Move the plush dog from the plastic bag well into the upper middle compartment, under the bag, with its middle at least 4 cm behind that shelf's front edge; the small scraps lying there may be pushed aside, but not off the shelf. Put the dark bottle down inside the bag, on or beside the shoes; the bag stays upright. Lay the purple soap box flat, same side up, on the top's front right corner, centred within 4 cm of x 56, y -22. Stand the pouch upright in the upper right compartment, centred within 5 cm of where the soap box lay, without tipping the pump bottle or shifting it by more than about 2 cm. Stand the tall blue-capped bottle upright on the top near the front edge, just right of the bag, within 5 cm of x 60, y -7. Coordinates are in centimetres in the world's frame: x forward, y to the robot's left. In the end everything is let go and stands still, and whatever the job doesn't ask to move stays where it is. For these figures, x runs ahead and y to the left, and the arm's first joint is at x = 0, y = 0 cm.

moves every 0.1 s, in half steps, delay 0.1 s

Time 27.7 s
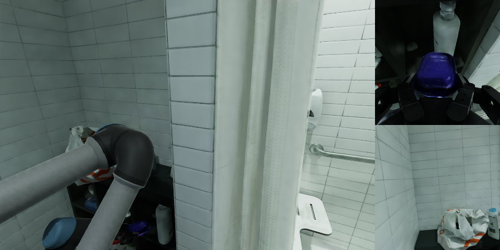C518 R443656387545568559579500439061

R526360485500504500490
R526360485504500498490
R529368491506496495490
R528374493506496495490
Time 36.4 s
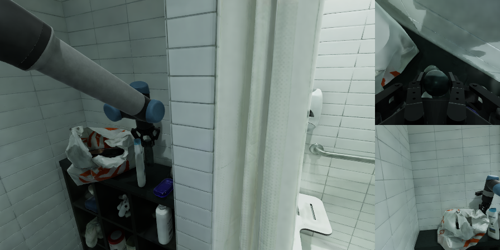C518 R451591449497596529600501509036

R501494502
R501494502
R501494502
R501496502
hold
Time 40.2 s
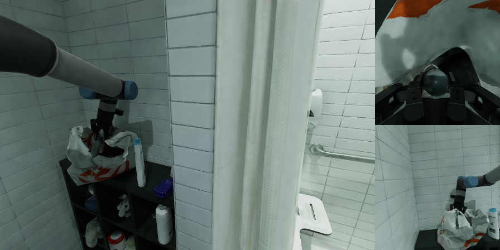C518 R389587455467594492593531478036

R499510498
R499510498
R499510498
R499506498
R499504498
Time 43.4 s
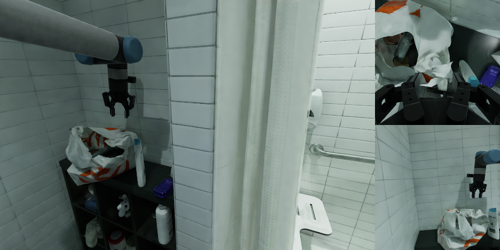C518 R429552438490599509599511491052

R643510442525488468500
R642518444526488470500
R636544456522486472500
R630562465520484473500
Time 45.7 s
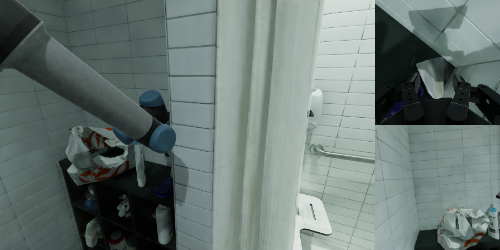C518 R486594429520589542594471517052

R510548526
R506530517
R505524515
R504512509499500498460
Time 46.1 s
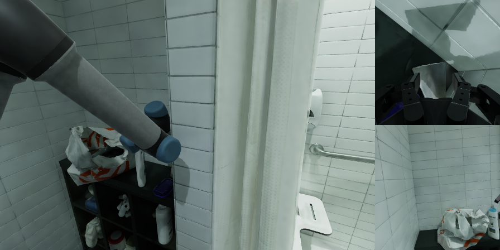C518 R488603433520589542594471517052

R501504506499500498460
R502498504500500500460
R499498503500500500464
R499498503500500500476
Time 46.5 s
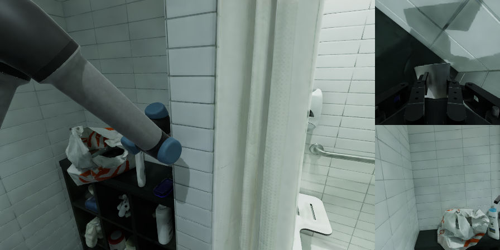C518 R488604434520589542594471517024

R498500501500500500476
R498488501500500500476
R496476502
R495462503
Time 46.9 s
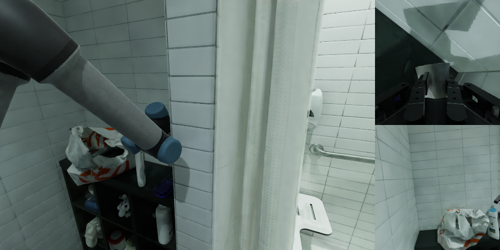C518 R488603434520589542594471517022

R495454504500500500479
R495458504500500500479
R497468504500500500479
R497482504
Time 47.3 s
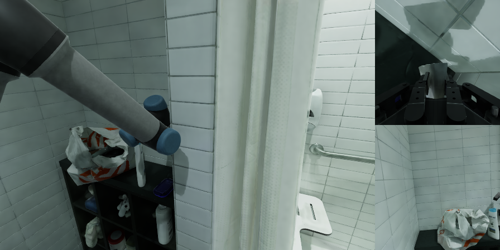C518 R487597434520589541594471517021

R499486503
R499490503
R501490502
R501492502
R501492502
R501494502
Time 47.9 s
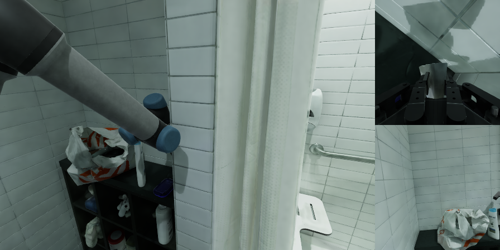C518 R487596434520589541594471517021

R501496502
hold
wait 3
R488498508503512501490
R476498516504524505490
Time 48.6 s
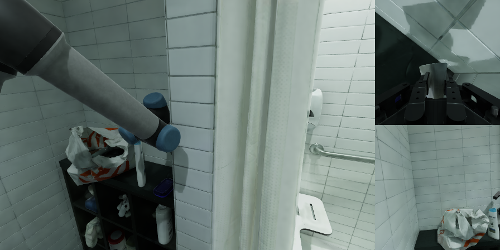C518 R487595435520589541594471516021

R457498527504546509490
R447500534505558511490
R447508534504558509490
R456516528503548507490
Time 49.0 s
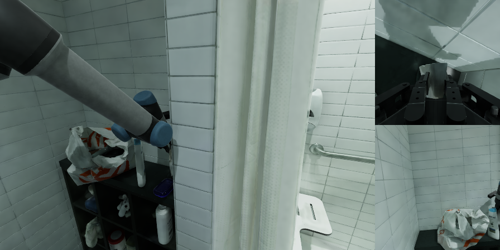C518 R480594440527589537596476489021

R476536514500526504490
R487552506499512503490
R499554498
R499544498
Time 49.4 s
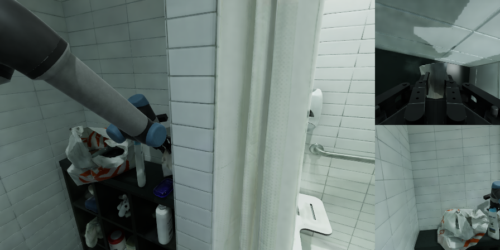C518 R475599442531589534594478473021

R501526497
R499518498
R498510496
R498510496
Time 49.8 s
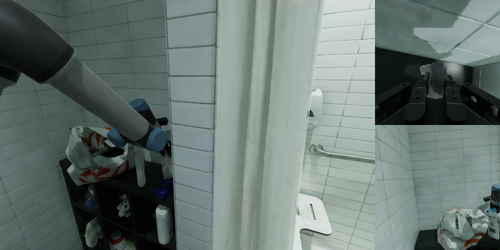C518 R475603443531589534594478473021

R500510496
R500508496
R501506497
R501506497
R501504497
R501504497
R501504497
R501504497
R501504497
R499504498
R499504498
R501504497
R499504498
R499504498500500500522
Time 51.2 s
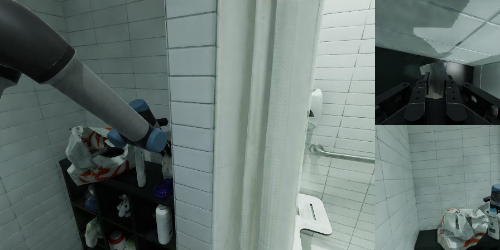C518 R475603442531589534594478473020

R499502498500502500522
R499502498500500500522
R500502500498500501515
hold
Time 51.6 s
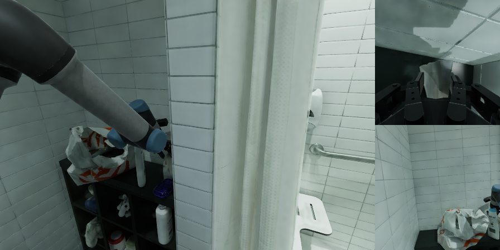C518 R475604442531589533594478473041

hold
hold
hold
R499500498512498501500
R499502494521494503500
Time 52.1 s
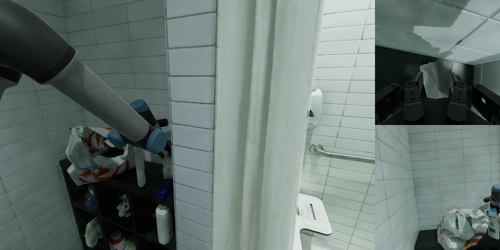C518 R475604442530589533594478473043

R499504485542486505500
R500504482554482506500
R501506478565478507500
R501508478566478509500
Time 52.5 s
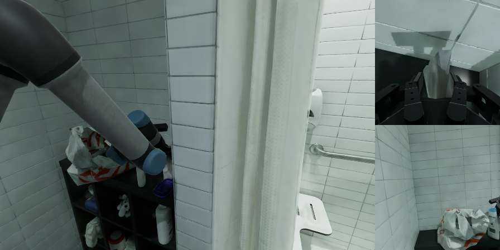C518 R475605440524578558596488476043

R501508478556482507500
R501508479547486506500
R501506488529492504500
R503504492519494502500
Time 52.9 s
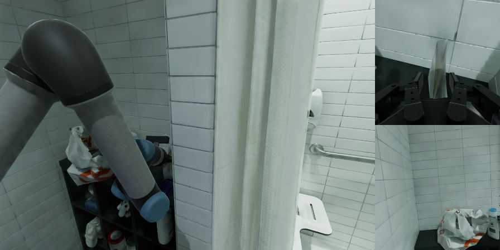C518 R475606436513555583599499485043

R501500497507498501460
R503500496503498501460
R502500499500500500460
R502500499500500500473
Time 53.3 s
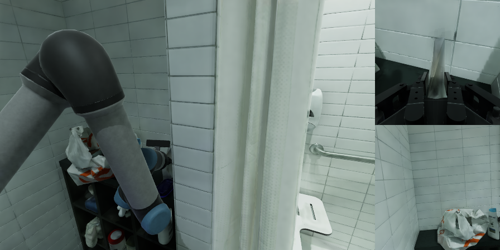C518 R475607436511550586599500487023

R502498499500500500481
R500498500500500500481
R497490493500500500481
R493480486
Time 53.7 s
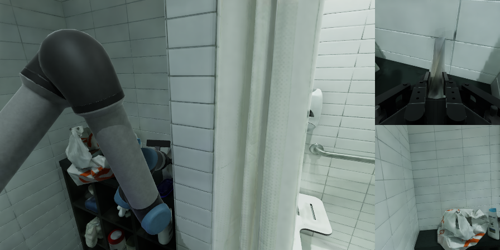C518 R475607436511550586599500487019

R491460482
R494446487
R498448492
R499462494
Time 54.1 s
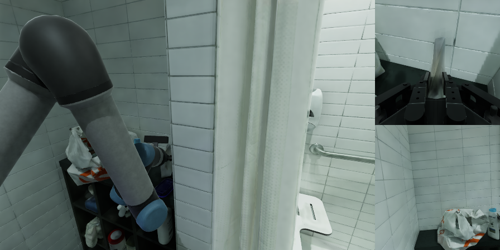C518 R474600433511550586599501487019

R500480496
R499490498
hold
hold
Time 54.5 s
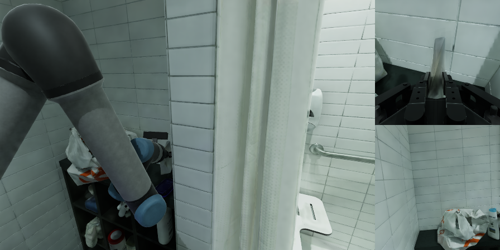C518 R474597432511550586599501487019

hold
R493494486
R486490469
R473482438
R463476418500502500490
R455478386494520501490
